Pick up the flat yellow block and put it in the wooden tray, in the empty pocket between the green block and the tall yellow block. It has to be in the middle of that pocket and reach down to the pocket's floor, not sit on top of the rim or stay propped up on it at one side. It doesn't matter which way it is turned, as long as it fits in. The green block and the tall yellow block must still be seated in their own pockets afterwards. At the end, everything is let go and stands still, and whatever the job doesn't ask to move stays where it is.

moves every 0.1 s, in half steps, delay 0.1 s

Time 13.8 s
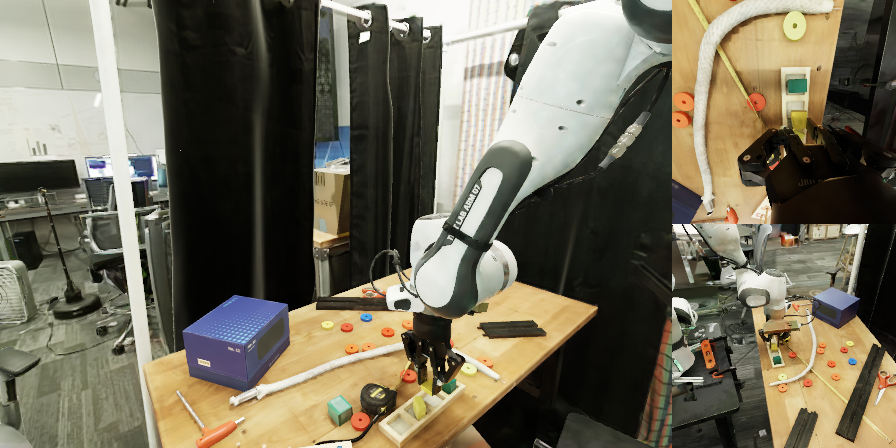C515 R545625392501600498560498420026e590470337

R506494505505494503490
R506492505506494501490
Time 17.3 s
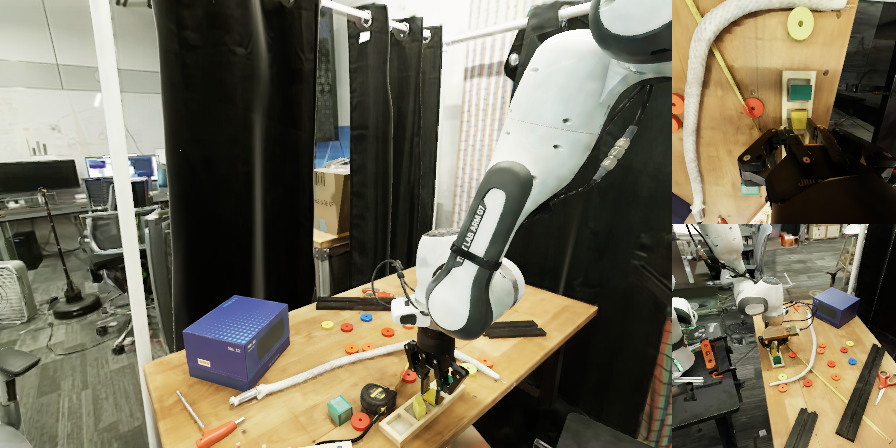C515 R547632393500600502563502423026e588473342

hold
hold
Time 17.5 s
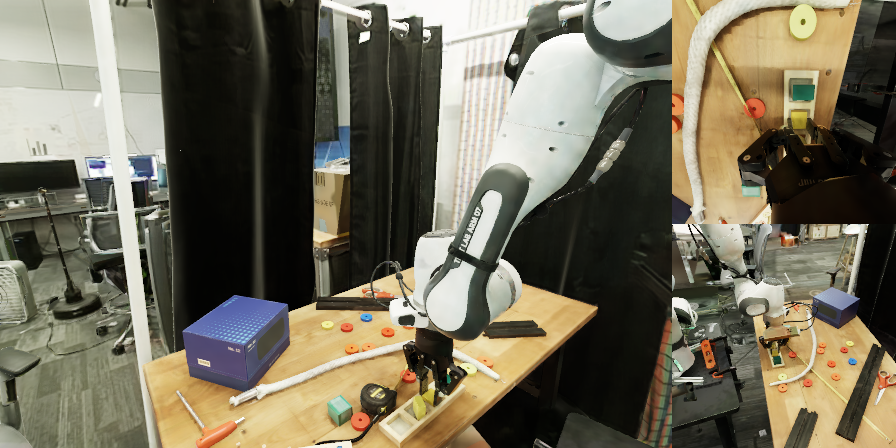C515 R546632393500600502563501422026e588474343

hold
hold
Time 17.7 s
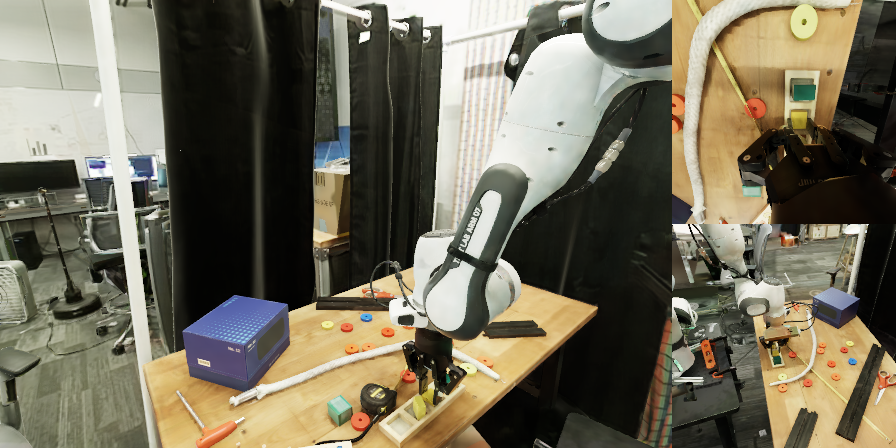C515 R546632393500600502563501422026e588474343

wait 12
R503500497500500500518
R503500497500500500518
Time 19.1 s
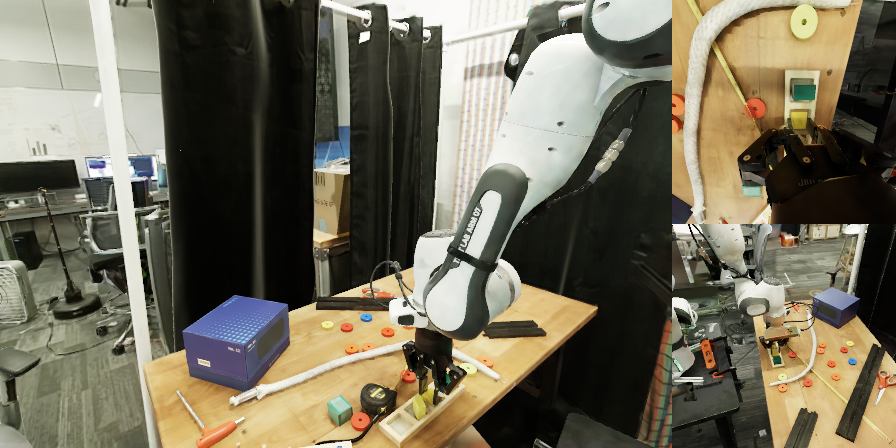C515 R546632393500600502563501422026e588474343

R503500497500500500518
R503500497500500500518
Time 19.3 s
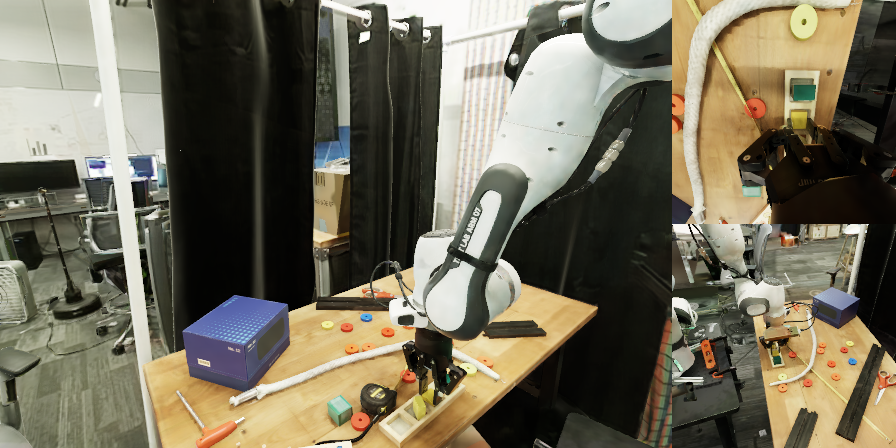C515 R546632393500600502563501422035e588474343

R501500498499500502509
hold
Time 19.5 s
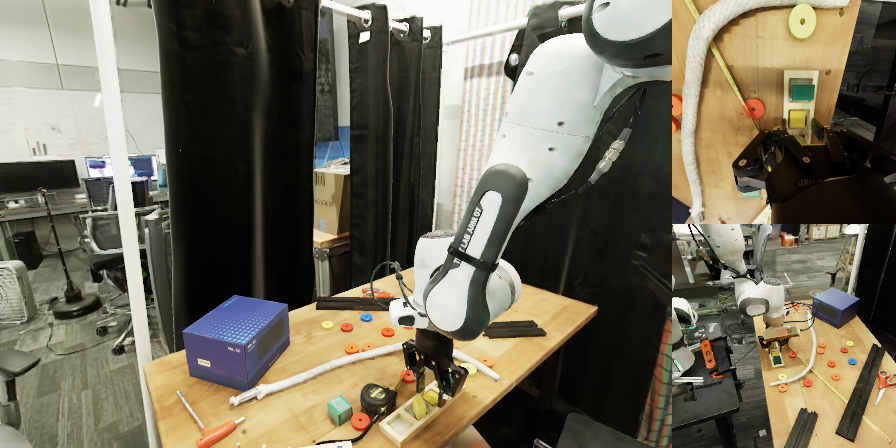C515 R546632393500600501563501422045e588474343

hold
hold
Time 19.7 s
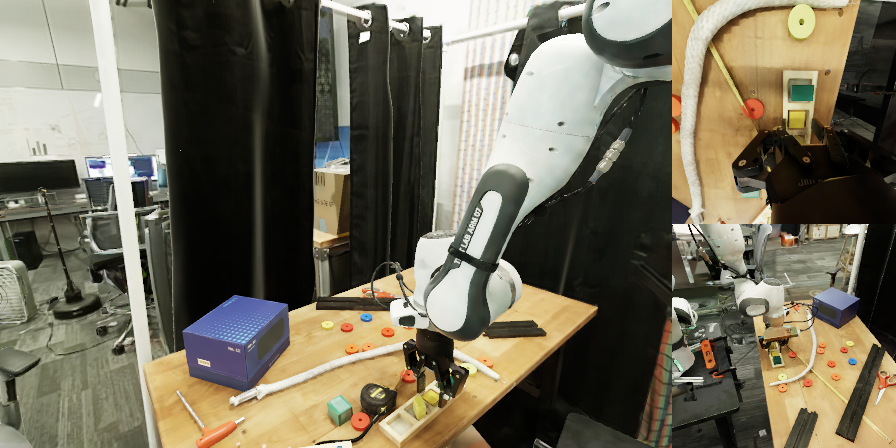C515 R547632393500600501563501422044e588474343

R497498501
R497498501
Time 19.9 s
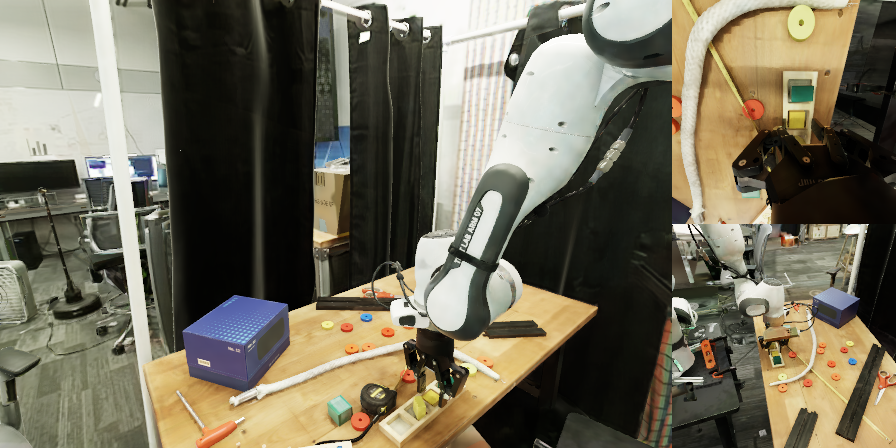C515 R547632393500600501563501422044e588474343

hold
hold
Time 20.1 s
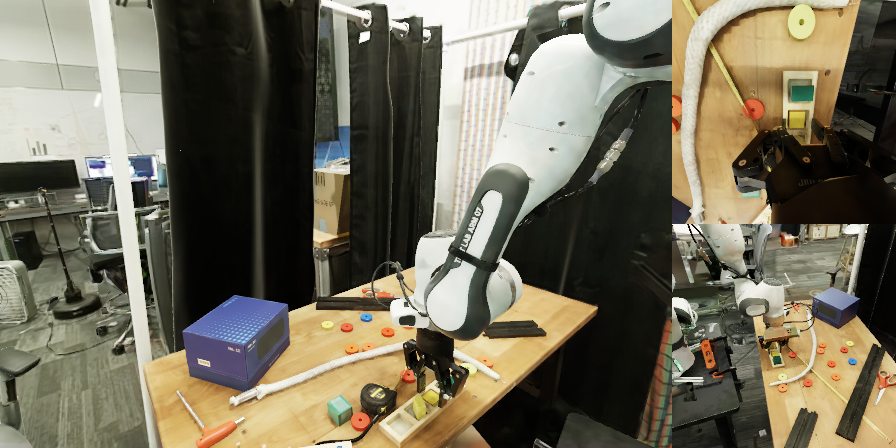C515 R547632393500600501563501422044e588474344

R497478501
R497458501
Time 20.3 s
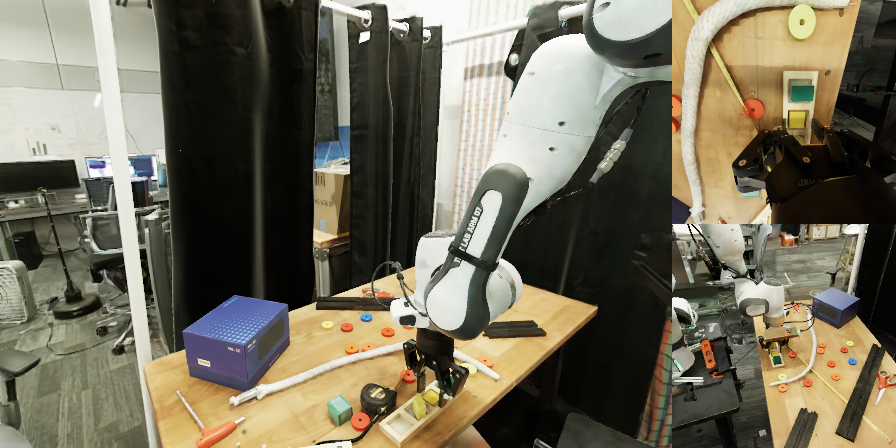C515 R546632393500600501563501422044e588474343

R499418502
R503386499
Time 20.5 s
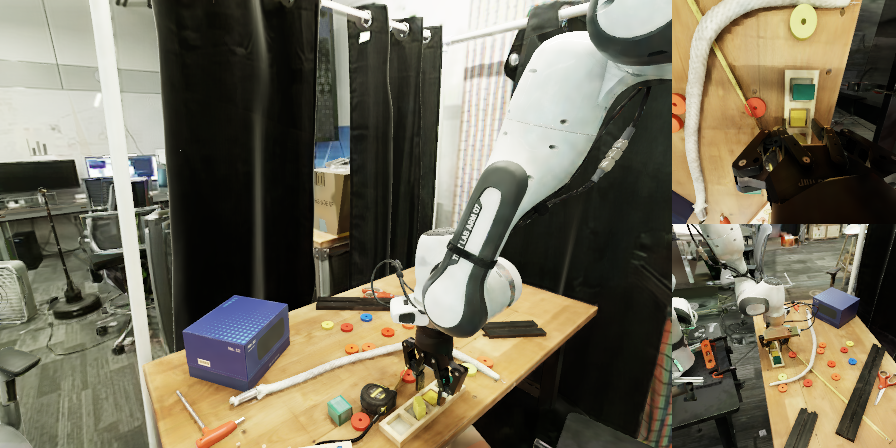C515 R546630393499600501563502422044e589472341

R505360498
R507348494
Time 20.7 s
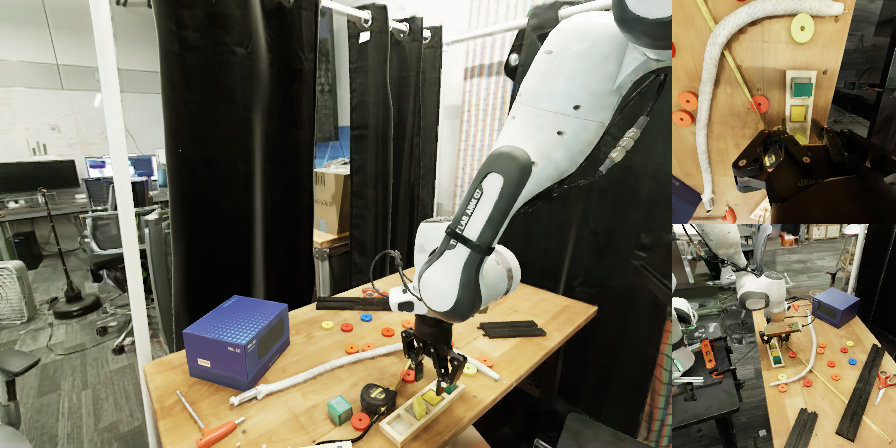C515 R545621394498600500563501422044e592469335

R510386492
R511428490
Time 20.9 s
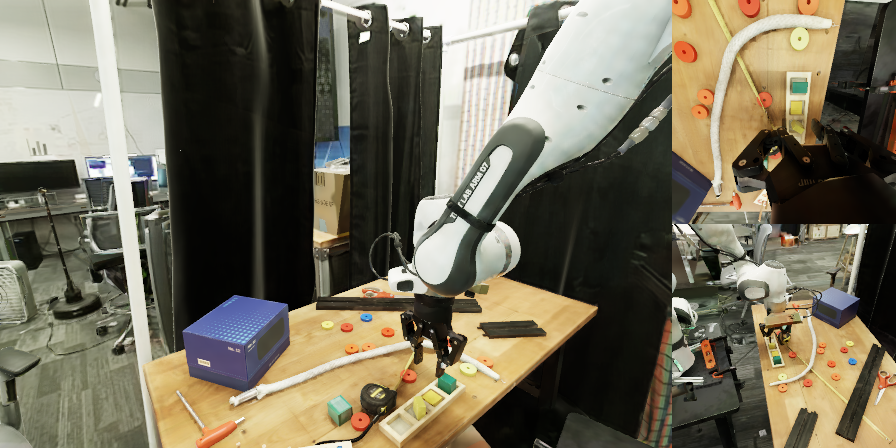C515 R545614394499600501563502422044e595467328

R512468488
R509494489
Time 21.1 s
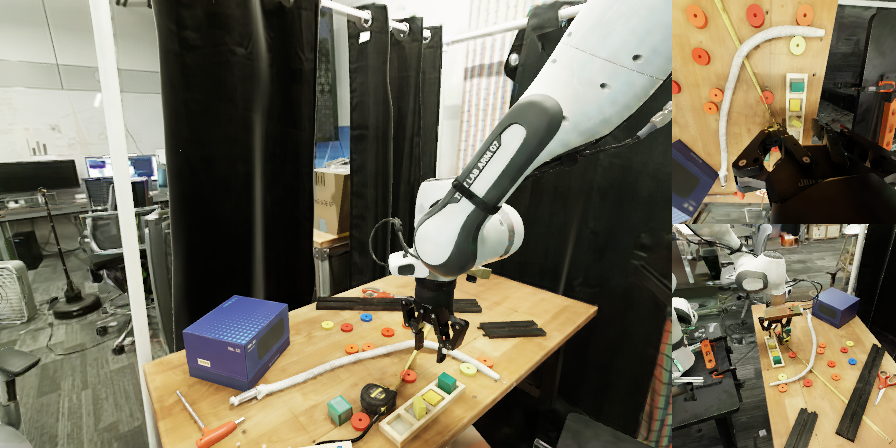C515 R545607394499600502563503423044e597465322

R506500492
R503500495
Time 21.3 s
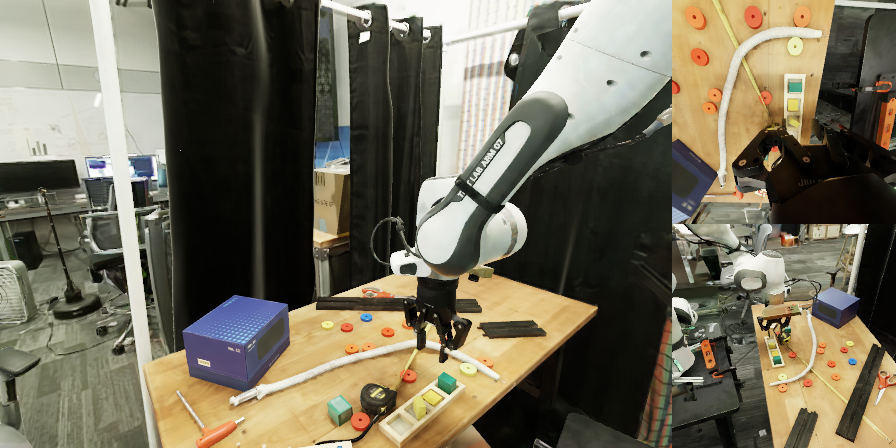C515 R546608393499600502563502423044e597465321

hold
R499496502
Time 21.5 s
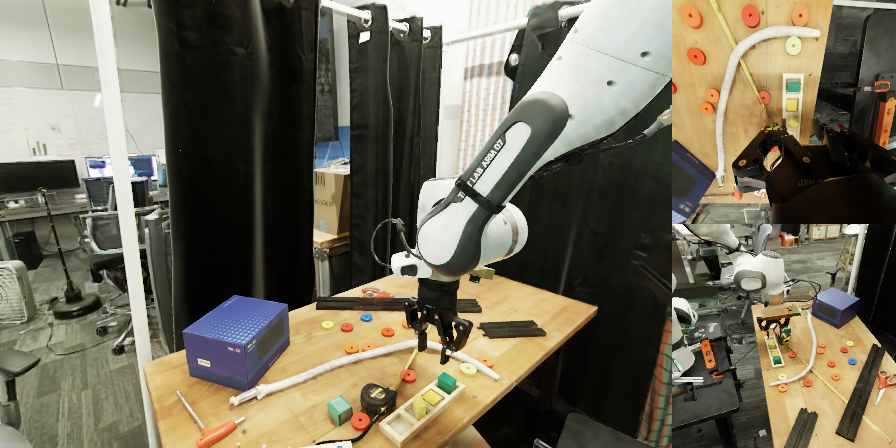C515 R546608393499600501563501422044e597465321

R499496502
R499496502
R499496502
R499496502
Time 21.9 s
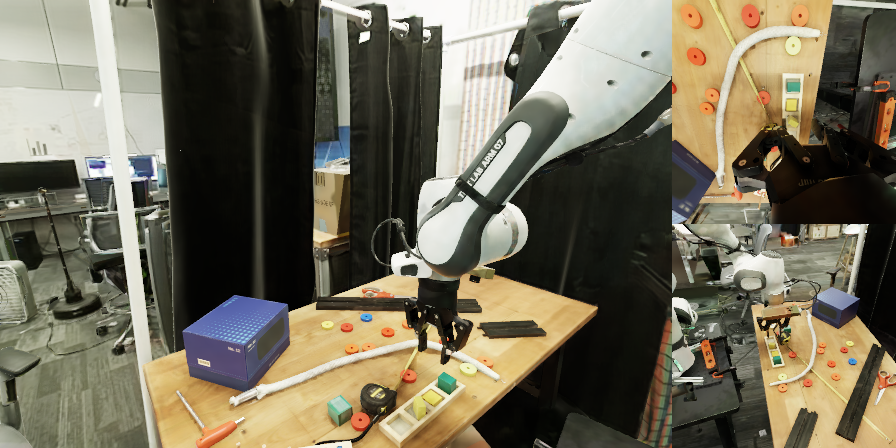C515 R546607393499600501563501422044e597465321

hold
hold
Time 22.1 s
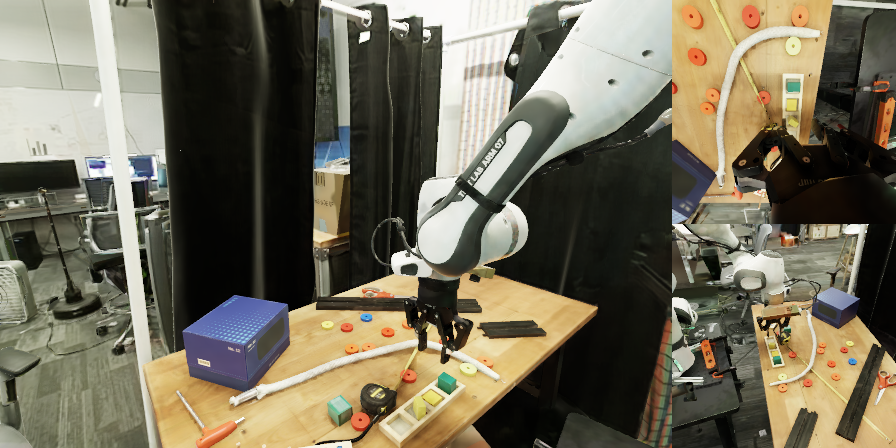C515 R546607393499600501563501422044e597465321

hold
hold
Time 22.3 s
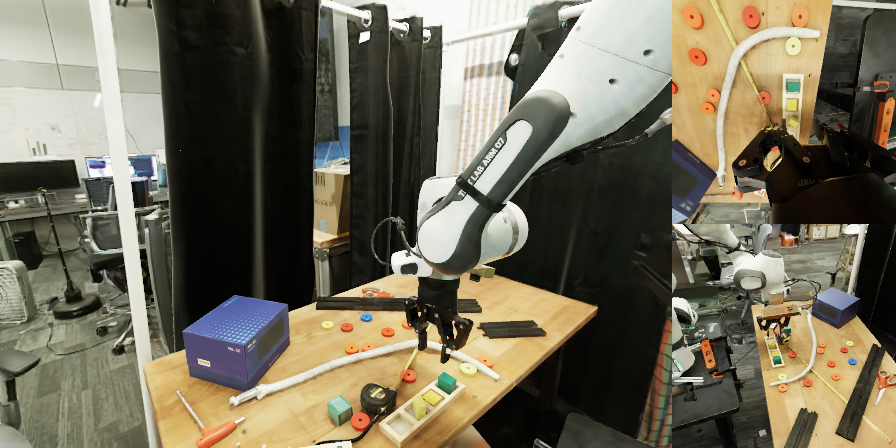C515 R546607393499600501563501422044e598465321

hold
hold
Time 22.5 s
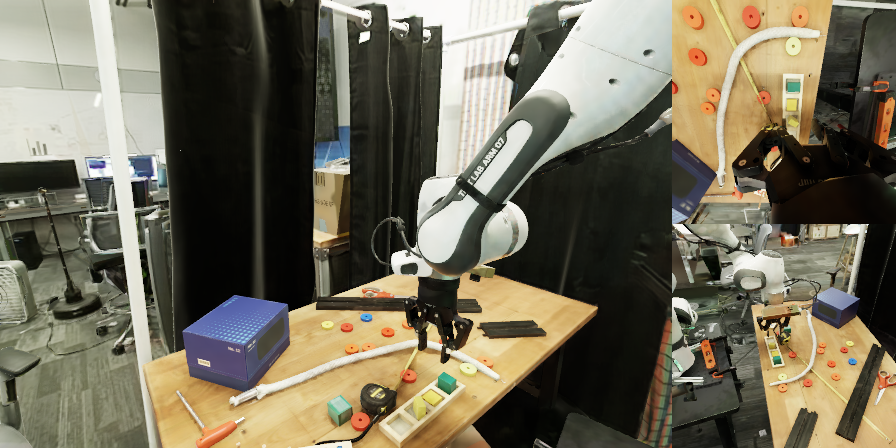C515 R546607393499600501563501422044e598465321

hold
hold
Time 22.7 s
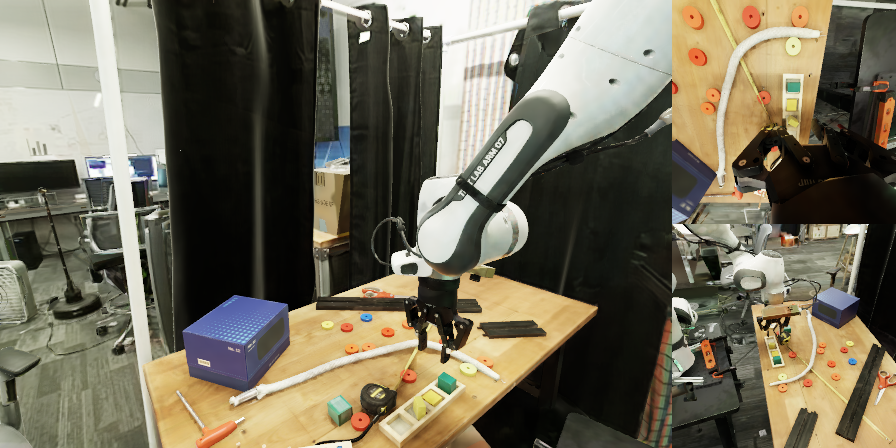C515 R546607393499600501563501422044e598465321

hold
hold
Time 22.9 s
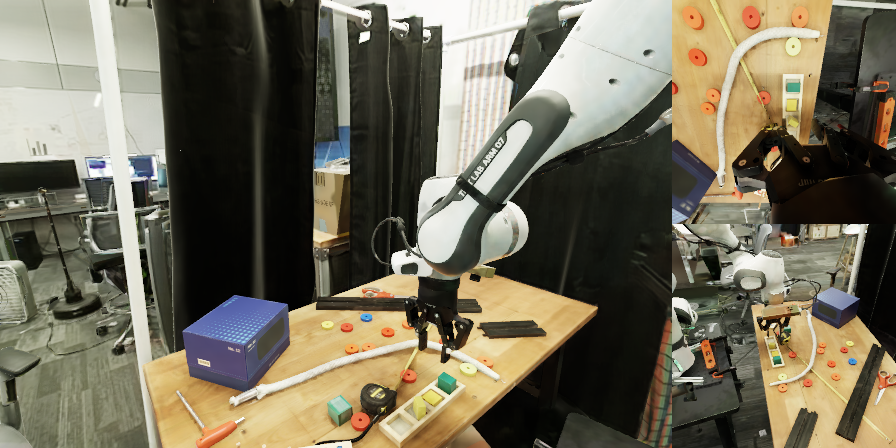C515 R547607393499600501563501422044e598465321

hold
hold
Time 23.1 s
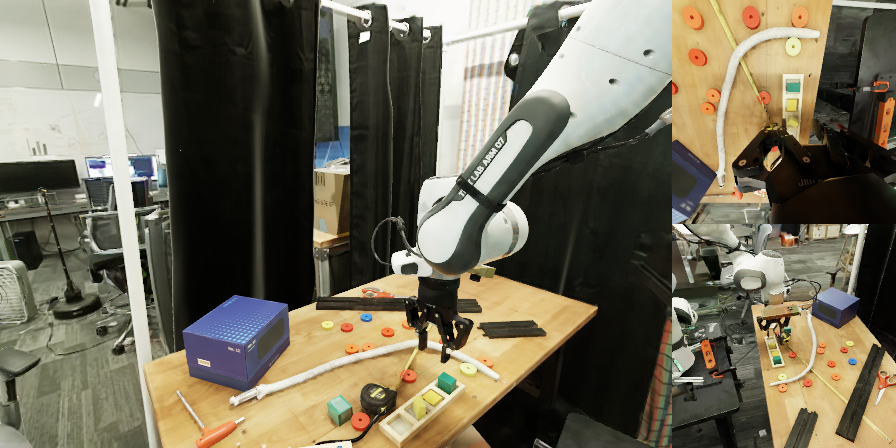C515 R546607393499600501563501422044e598465321

hold
hold
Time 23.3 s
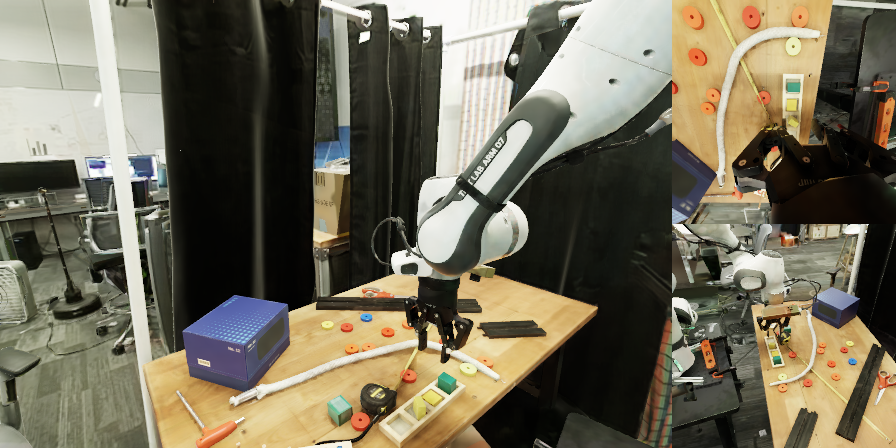C515 R546607393499600501563501422044e598465321

done
